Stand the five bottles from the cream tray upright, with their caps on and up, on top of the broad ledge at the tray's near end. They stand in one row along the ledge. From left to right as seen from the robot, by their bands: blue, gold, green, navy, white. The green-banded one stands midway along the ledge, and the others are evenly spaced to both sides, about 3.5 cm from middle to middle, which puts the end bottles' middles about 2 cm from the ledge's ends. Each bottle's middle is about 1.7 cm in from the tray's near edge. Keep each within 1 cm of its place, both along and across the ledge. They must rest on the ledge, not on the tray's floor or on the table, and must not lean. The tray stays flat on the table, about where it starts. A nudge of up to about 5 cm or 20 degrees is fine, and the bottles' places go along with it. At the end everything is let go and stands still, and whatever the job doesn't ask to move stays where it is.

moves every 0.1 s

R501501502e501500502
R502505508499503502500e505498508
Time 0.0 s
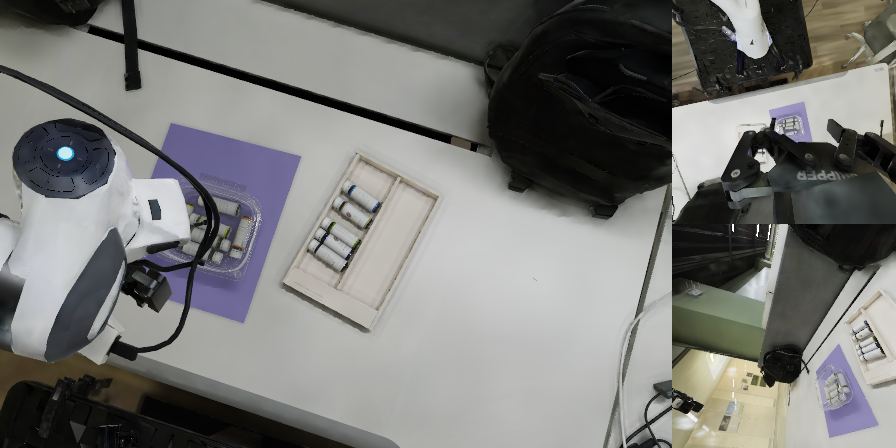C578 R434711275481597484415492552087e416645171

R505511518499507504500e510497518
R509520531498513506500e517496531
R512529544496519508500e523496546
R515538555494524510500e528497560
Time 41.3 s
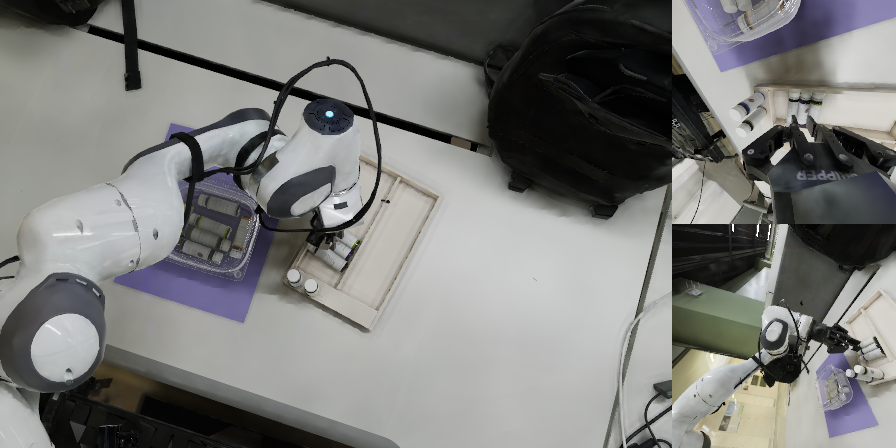C578 R498819304501594466553529580024e415699260

R507507493492500490500
R509506493494500493500
R510504493495500495500
R510503493495500495500
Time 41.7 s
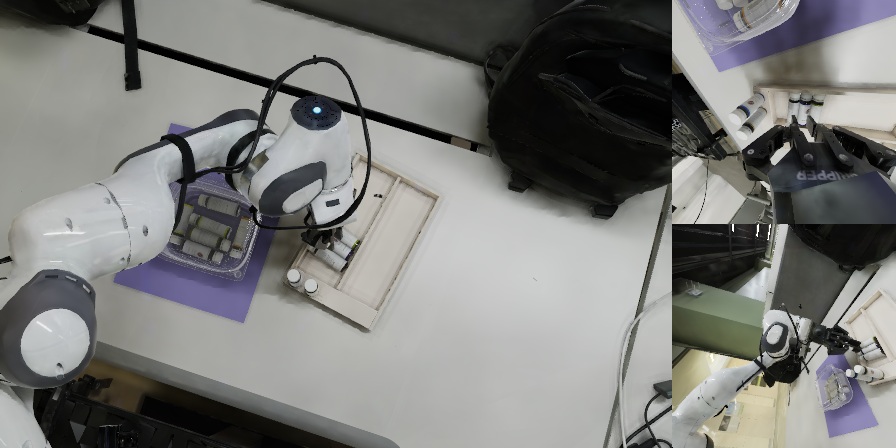C578 R498819304504593464554528579024e413701261

R509504494495500495500
R507505496496500496500
R504505499497500497500
R502504502
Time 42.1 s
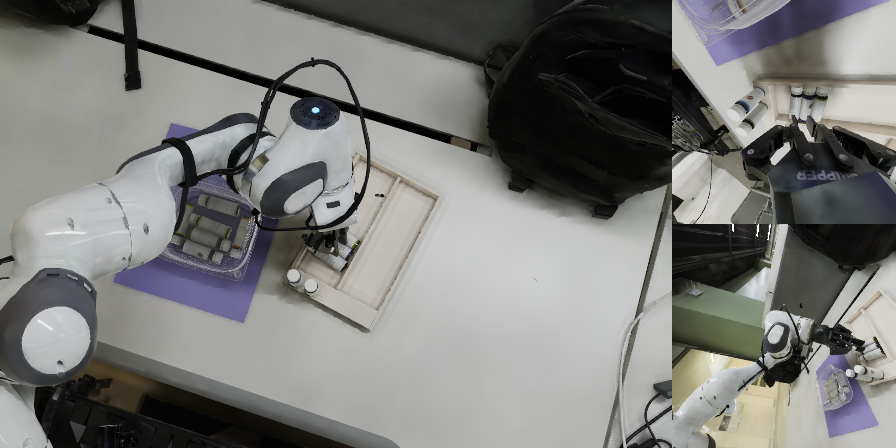C578 R500820302507591460555529578024e413702261

R500502504
R499500504
R499499502
R499498501
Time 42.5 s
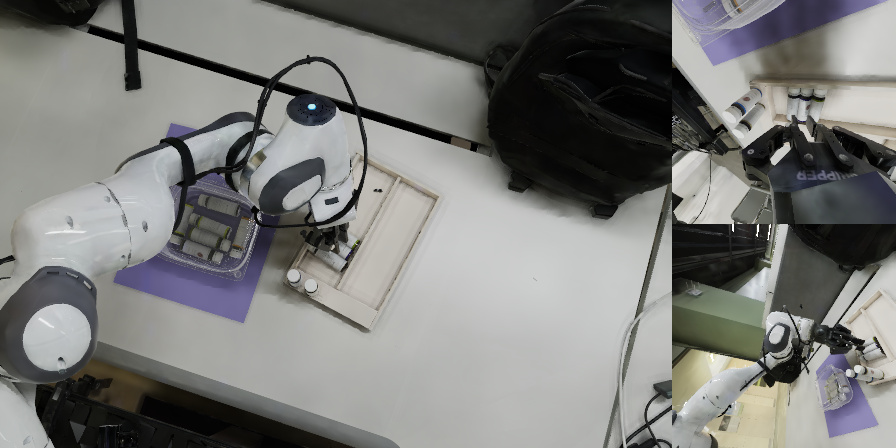C578 R500821303509591460555529578024e413703262

hold
R499499499
R499499499
R499499499
R499499499
R499499499
R499499499
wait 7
R498501500
R498503499
R498505499
R498507499
R498510499
R498513499
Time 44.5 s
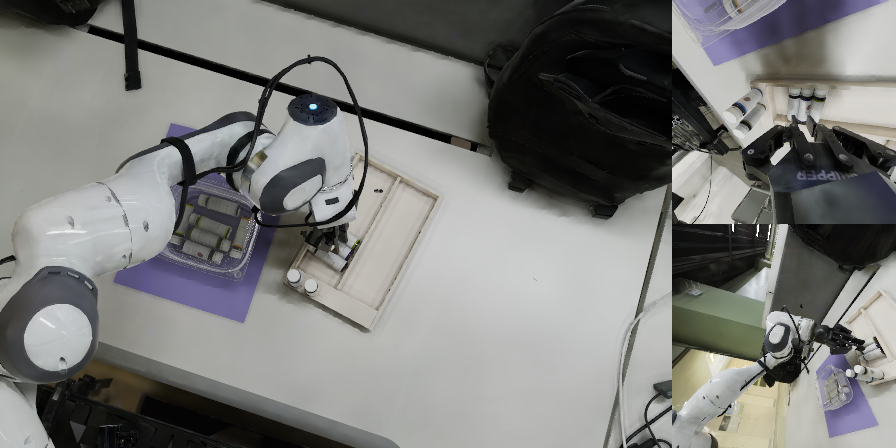C578 R500821302508591459555530578024e413703262

R498515499
R499516499
R501514500
R502512501
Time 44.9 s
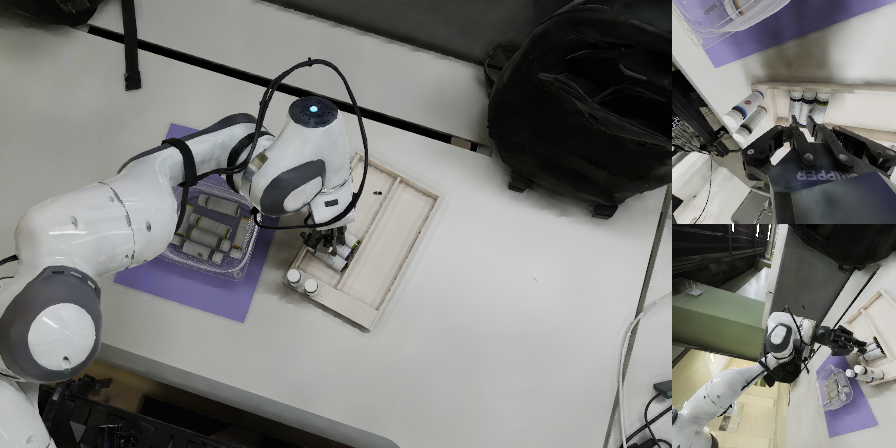C578 R499822302507591459555531578024e413704262

R503511501
R503510502
R502510502
R503510502
R503508502
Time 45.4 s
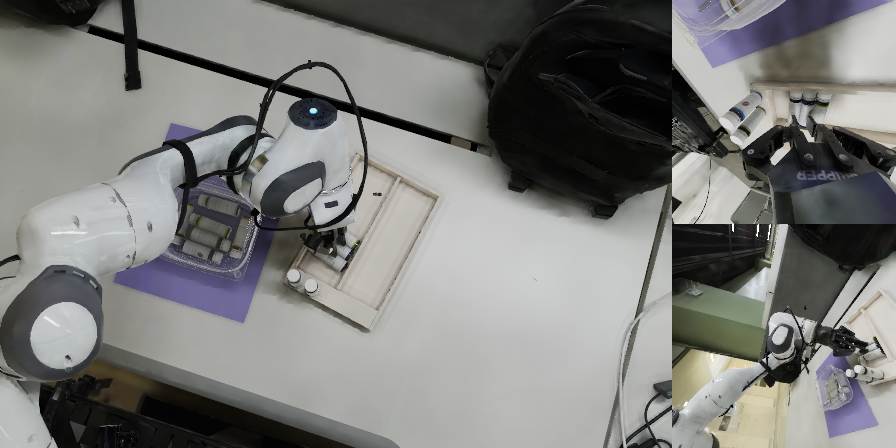C578 R499824302508591459555530578024e413704262

R502505502
R501502503
R499500503
R499499502
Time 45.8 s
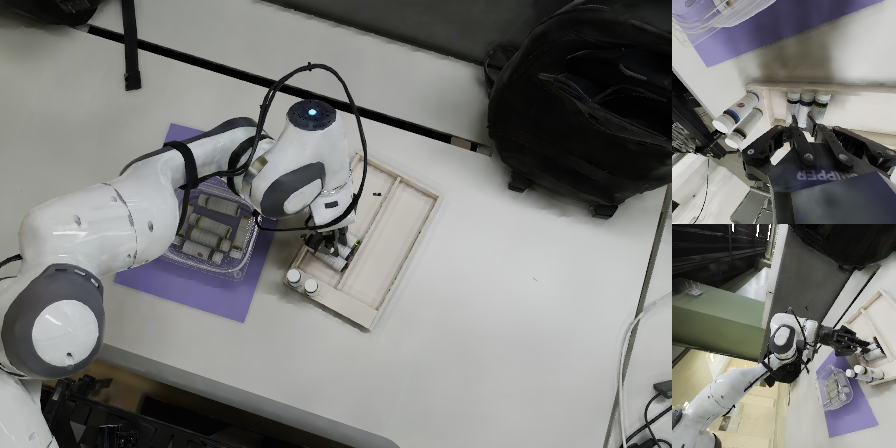C578 R500825302508591459555530578024e413705262

hold
hold
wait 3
R503501504
R506503509
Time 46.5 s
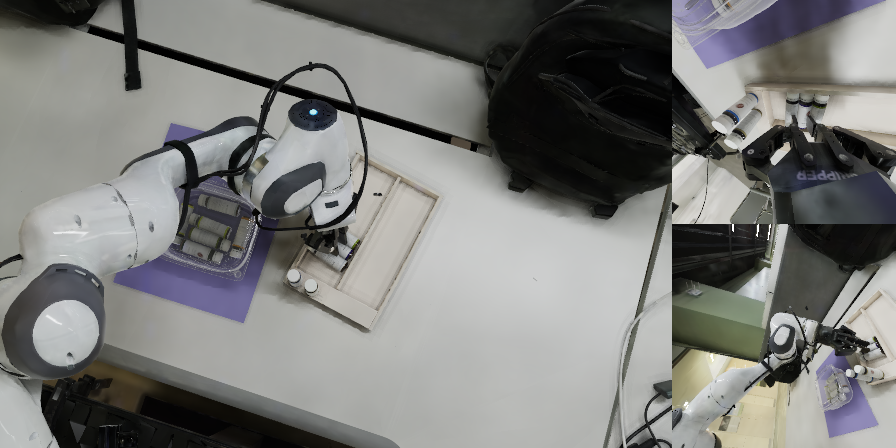C578 R500825303508591460556529578024e414706262

R509503513
R511505516
R511506516
R511507516
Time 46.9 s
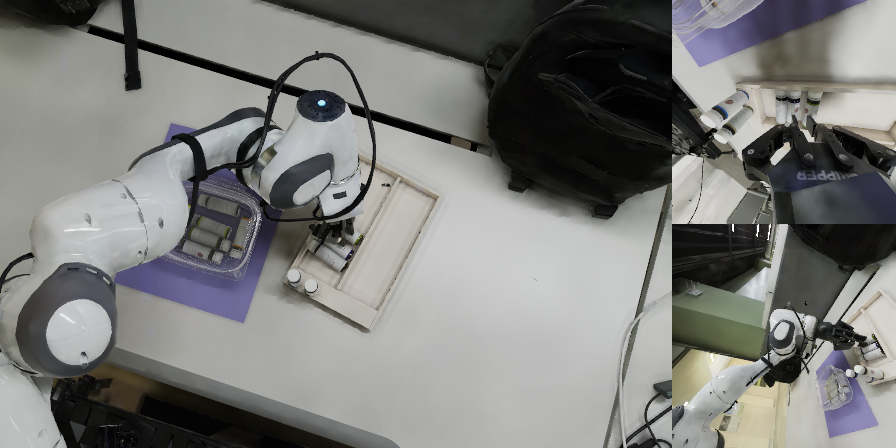C578 R504824307508592462555528579023e417707263

R510507516
R510506516
R509503515499500500500
R508500514
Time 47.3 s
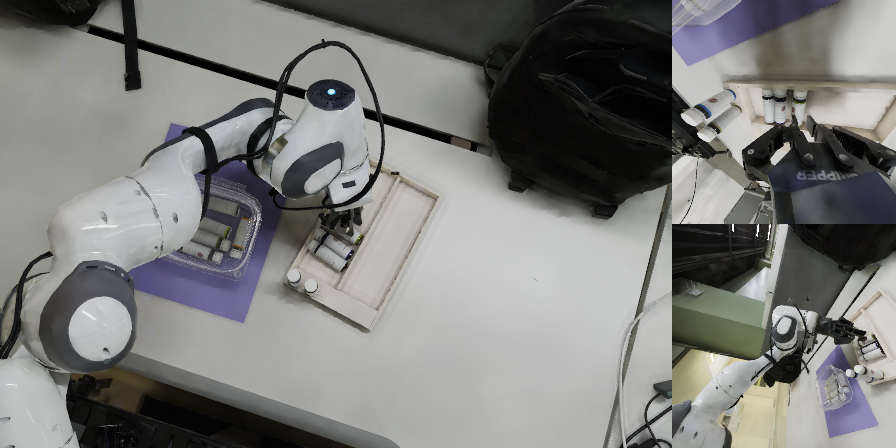C578 R507826312509592462555527579023e421711264

R505495509505500496507
R502491506510501493507
R497490501513501490514
R490487492513501490508
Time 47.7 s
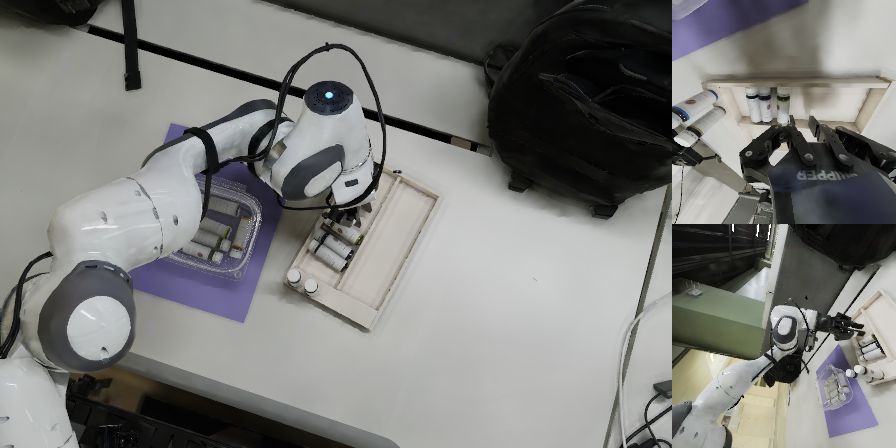C578 R511825317516595471556515581035e419711264

R483485486512501491507
R480484483512500492500
R482486483508500495500
R486489484505500498500
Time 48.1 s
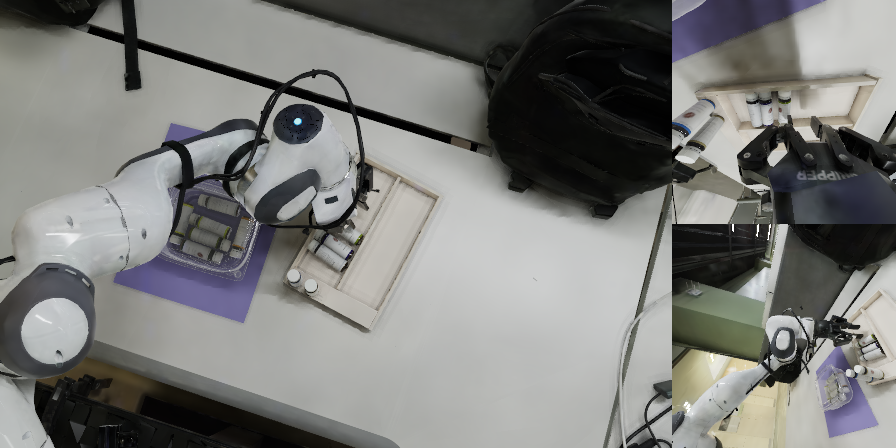C578 R509823316525595482558501581038e410706262

R489491486
R492492489
R493493491
R492493492
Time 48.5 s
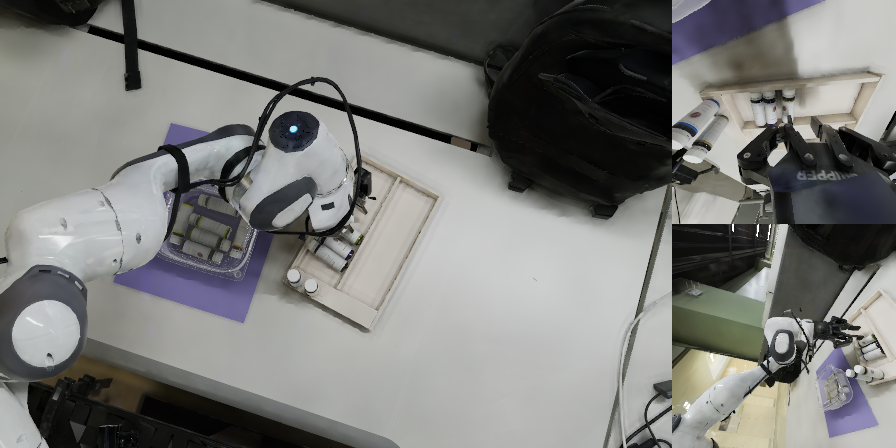C578 R508823314525595483559499581038e409704261

R492494494
R493495495
R495497497
R498499499
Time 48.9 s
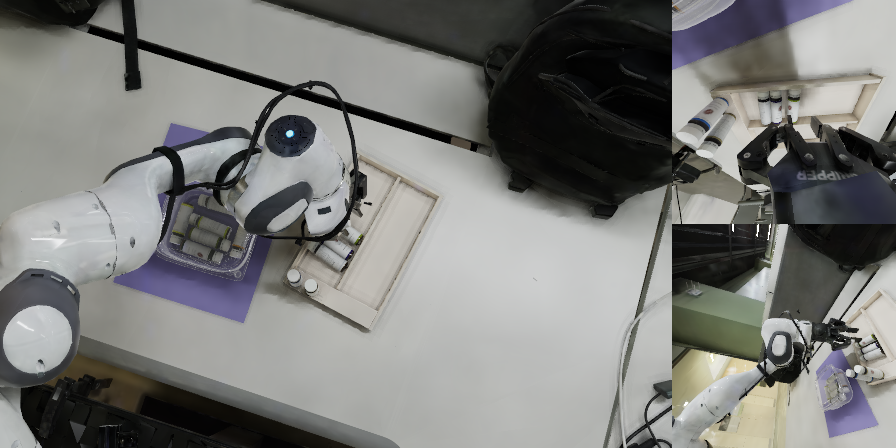C578 R506821313524596483558500582038e408701260

hold
R502502501
R503502502
R503502502
R503502502
R503502501
R503502501
R503502501
R502502501
R503502501
R502502501
R502502501
R502502502
R502502502
R501501502
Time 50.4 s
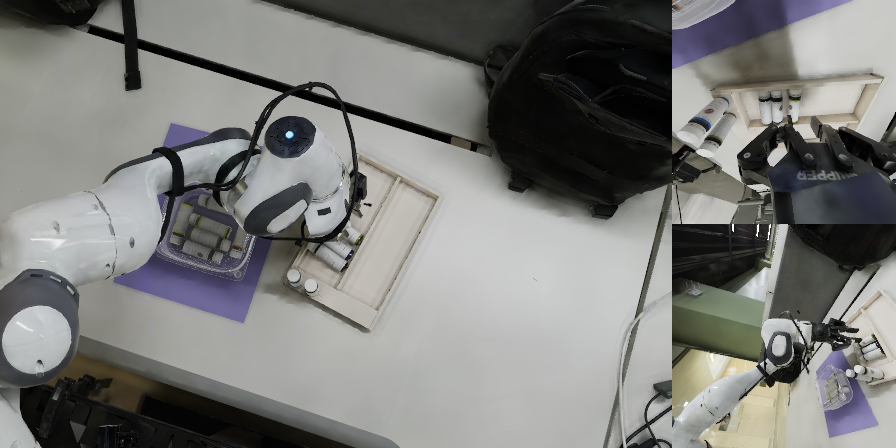C578 R506821313524596483558500582038e408701260

R501501502
hold
hold
hold
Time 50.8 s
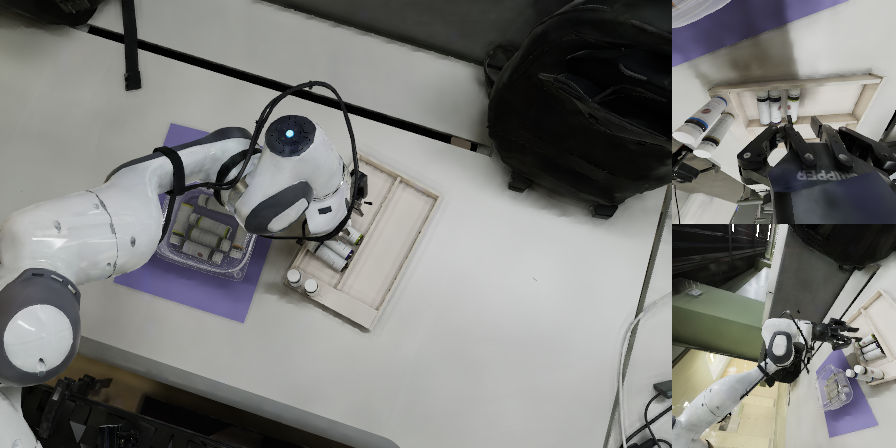C578 R506821313524596483557500582038e408702260

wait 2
R497501497
R496501495
R495503493
R495503491
R495505490
R496506490
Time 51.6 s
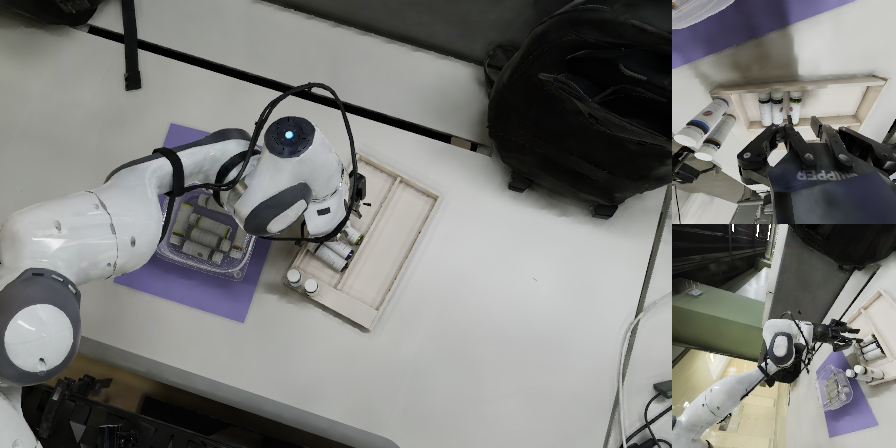C578 R506823312524596483557501582038e408702260

R496508491
R497509493
R498509494
R499509495
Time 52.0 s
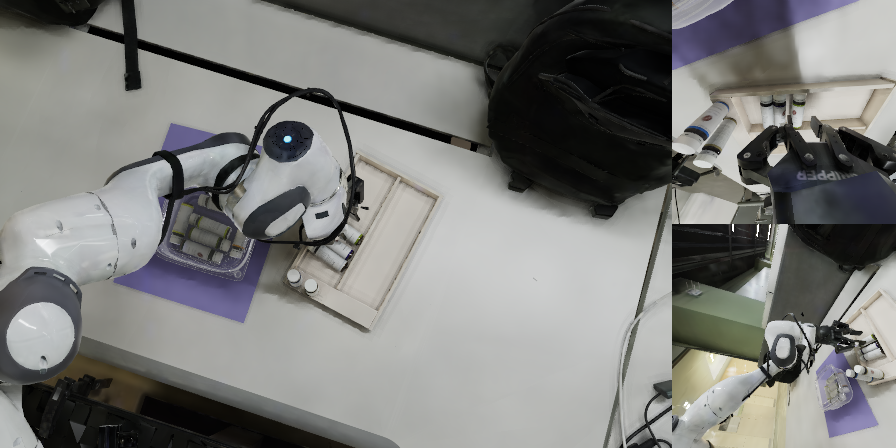C578 R505825311524596483557501582038e408703261

R500509496
R500509497
R500509498
R501509499
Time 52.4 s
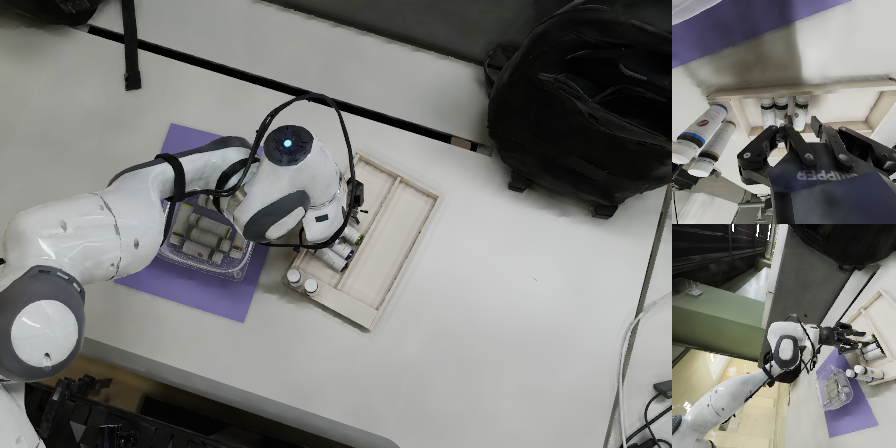C578 R505827311524596482558501582038e408704261

R501508500
R500508501
R500508501
R499506501
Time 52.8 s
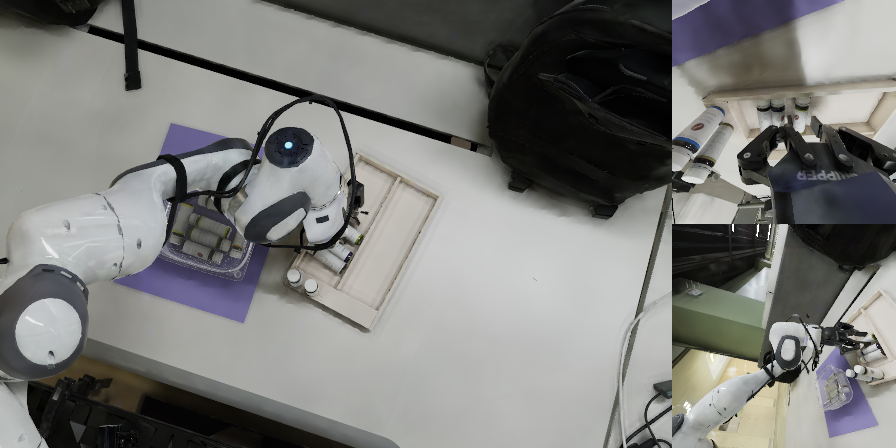C578 R505829311524596483558501582038e408705261

R500505501
R500503501
R500502501
hold
hold
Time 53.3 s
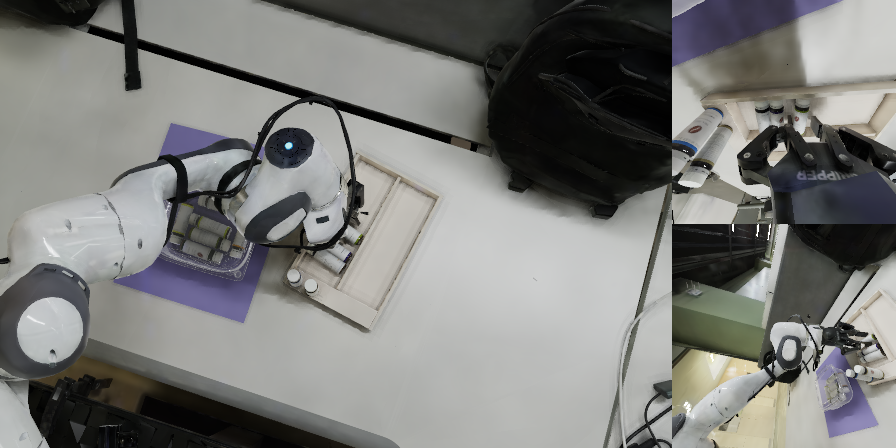C578 R505830311524596483558500582038e408706262

R500501500500500500461
R500501500500500500461
R500500500500500500464
R500500500500500500477
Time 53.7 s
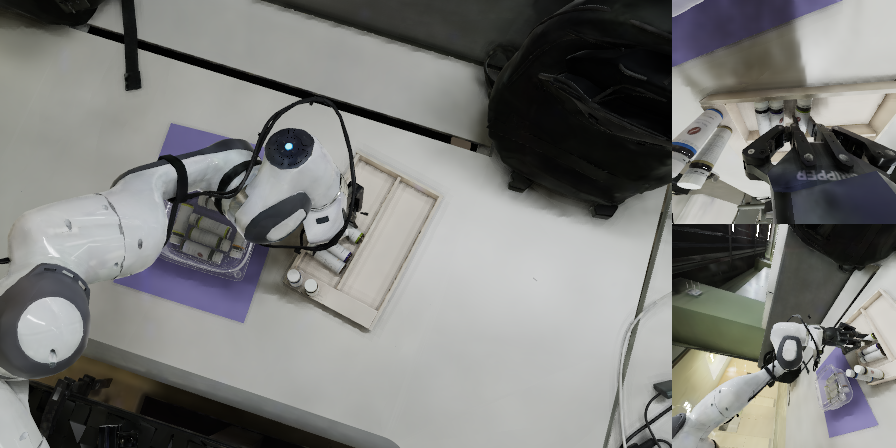C578 R505830311524596483558500582022e408706262

R500500500500500500478
R500500500500500500478
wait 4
R499495501
R498490501
R498483501
R498476500
R498467499
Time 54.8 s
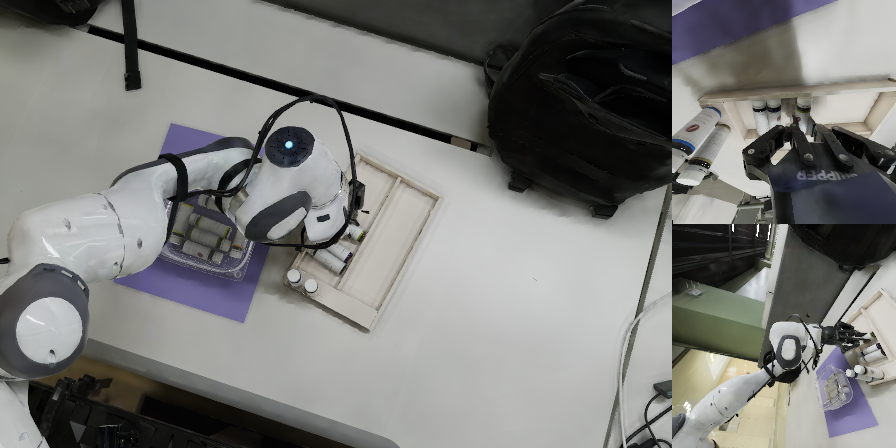C578 R506828312525595484558499582022e408706262

R495461497
R492467495
R490474493498500503490
R490483489498500503490
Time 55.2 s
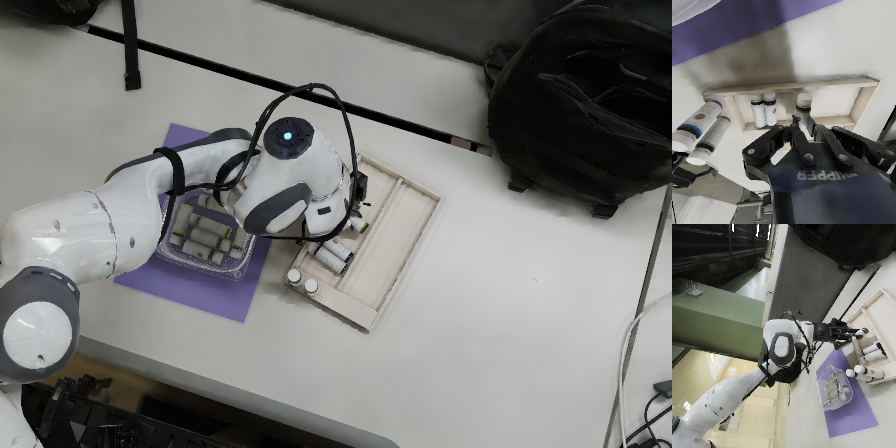C578 R507822314526596485558497582022e407704261

R491487487497500502490
R492488487497500502490
R492488487497500502490
R492488489
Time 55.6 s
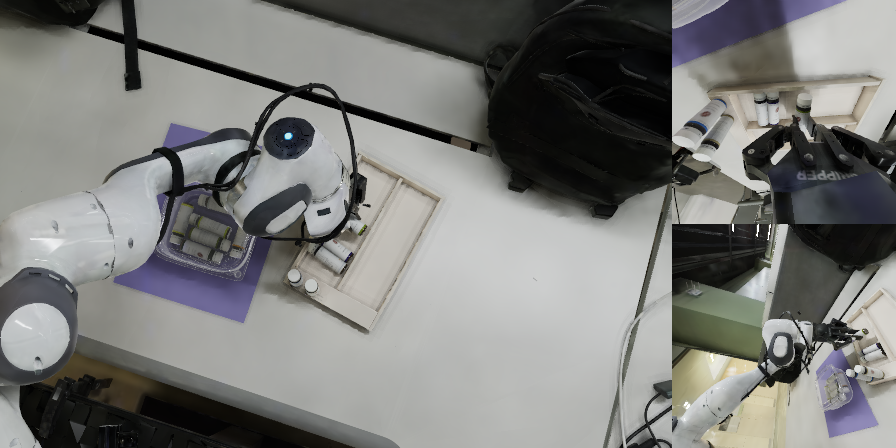C578 R506821313525596484558499582022e407702260

R493490492
R495493495
R498497498
hold
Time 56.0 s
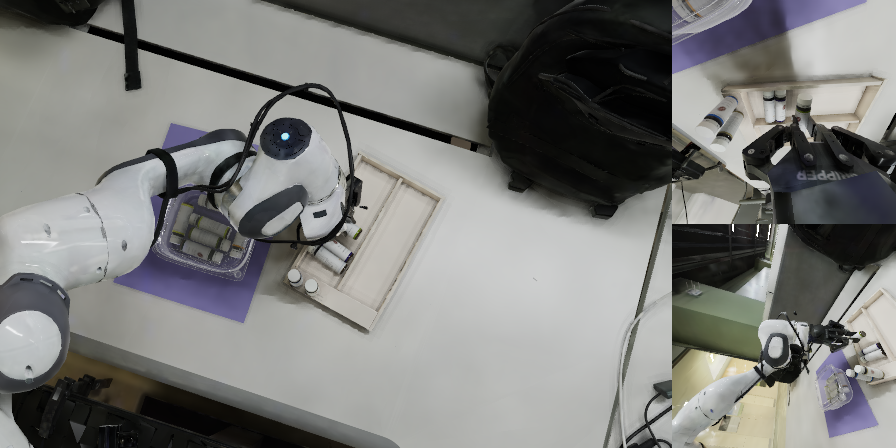C578 R504819311523596483558501582022e406699259

R503502501
R503503501
R503503502
R503503502
R503503502
R503502502
R503502502
R503502502
R503502502
R503502502
R503502502
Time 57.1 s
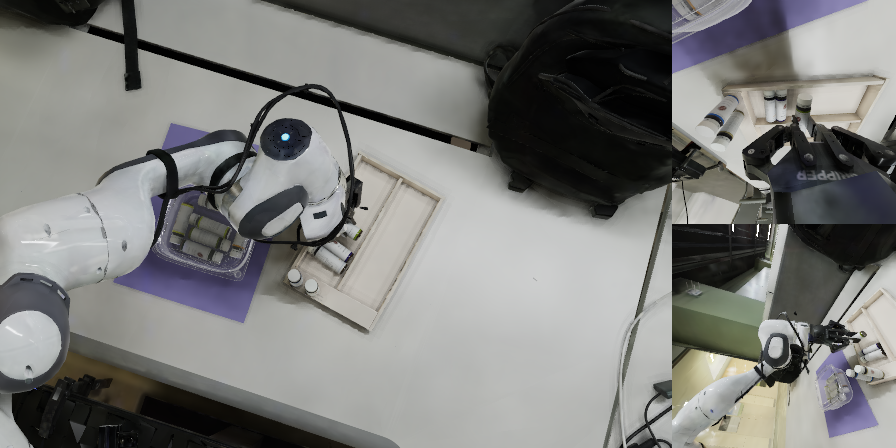C578 R504819310523596482558501582022e406699259

R502501503
R502501503
R502500502
R502500501
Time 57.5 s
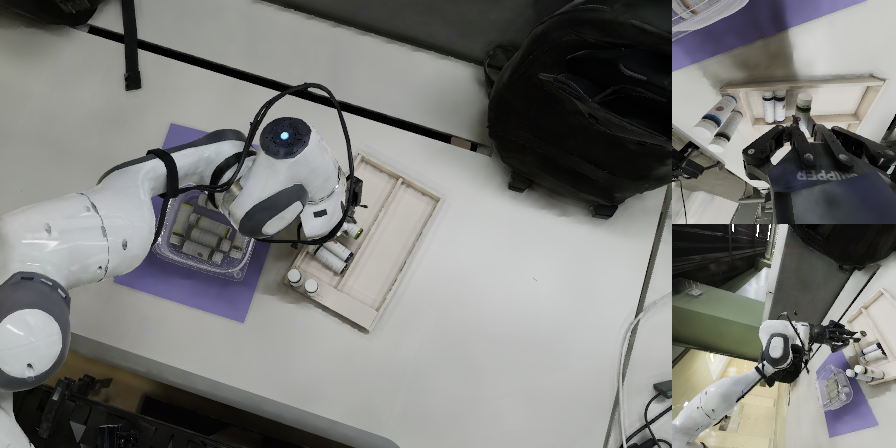C578 R505819311524595482557501582022e406700259

hold
hold
hold
hold
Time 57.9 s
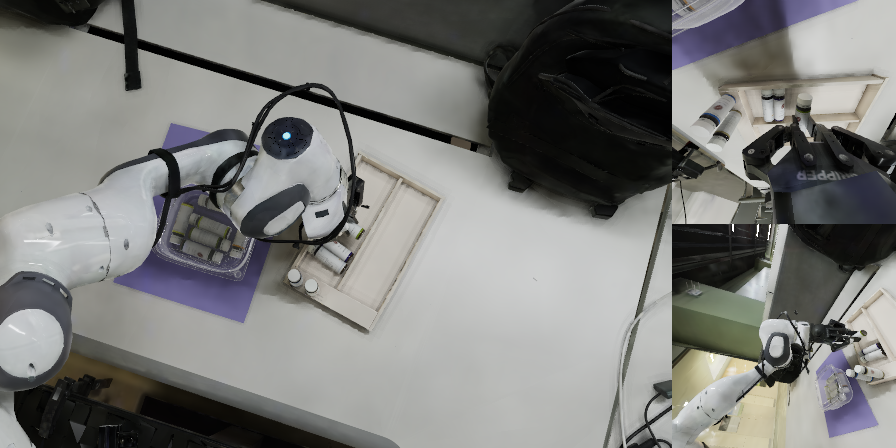C578 R505819311524596482558501582022e407699259

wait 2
R501498498503499505490
R504496496505498510490
R506493491508496518490
R505490488511494525490
R500486485514494530490
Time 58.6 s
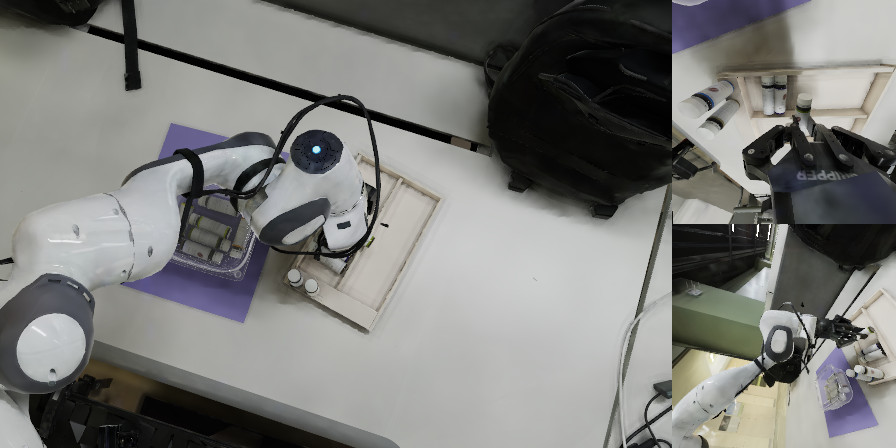C578 R510820306514598485555504583022e414697259

R494482485515493532490
R488480486516493532490
R483480487517493532490
R480482487517493531490
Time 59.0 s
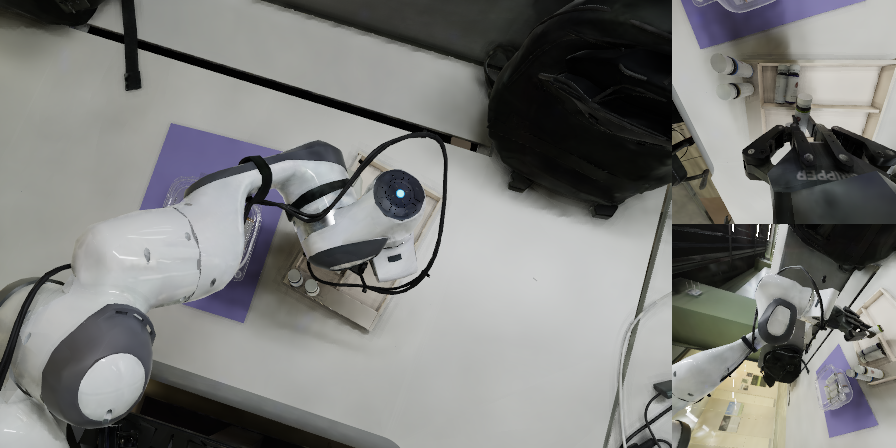C578 R512817299487599496550510586022e431688255

R480484487517493530490
R480485488517493529490
R481486490517493528490
R482486491517493528490
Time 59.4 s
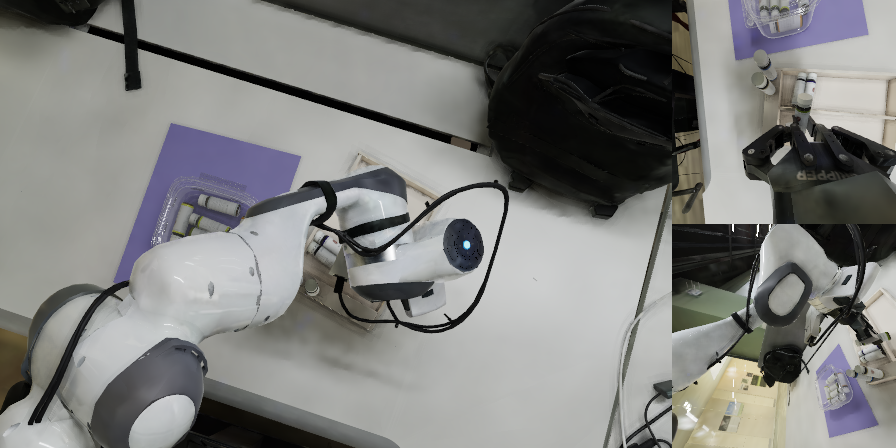C578 R510815291460592504542514590022e445685250

R482486492517493528490
R482487492518494528490
R484489493518494527490
R484494492517494527490
